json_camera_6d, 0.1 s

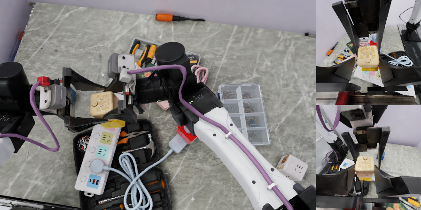R -119 -5 580, -98 15 15, -8 -93 35, 58. L -136 -2 603, 99 -5 10, 7 97 -23, 77. Camera 787, 0 -30 -95
{"right": {"position": [-0.119, -0.005, 0.580], "rotation": [-0.193, -0.330, -0.924, -0.085, -0.933, 0.351], "gripper": 0.058}, "left": {"position": [-0.136, -0.002, 0.603], "rotation": [0.088, -0.238, -0.967, 0.073, 0.970, -0.232], "gripper": 0.077}}

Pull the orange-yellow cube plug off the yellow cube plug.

{"right": {"position": [-0.116, -0.011, 0.563], "rotation": [-0.172, -0.294, -0.940, -0.086, -0.946, 0.311], "gripper": 0.044}, "left": {"position": [-0.143, 0.015, 0.633], "rotation": [0.141, -0.337, -0.931, 0.061, 0.942, -0.331], "gripper": 0.078}}
